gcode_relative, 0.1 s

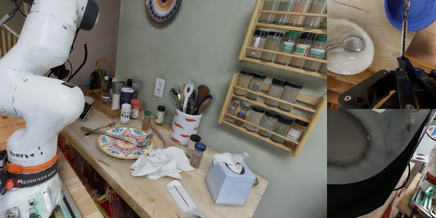R 275 650 141, 19 8 -98, -44 90 -1, 6. Camera -88 -514 523, 69 62 -38, 71 -68 18

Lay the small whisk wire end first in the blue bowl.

G91 G1 X-0.1 Y1.1 Z-0.5 A0.0 B0.0 C0.0 S0.0
